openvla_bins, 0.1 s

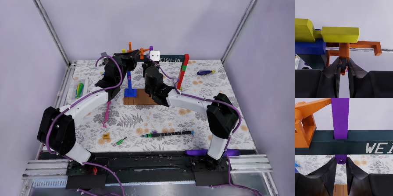R 15 -172 861, 0 -83 56, 100 2 3, 18. L -54 -216 806, 23 -80 56, -4 -58 -81, 12. Camera 899, 2 -57 -82

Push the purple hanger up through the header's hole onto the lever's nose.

128 128 128 128 128 128 0 128 128 128 128 128 128 0
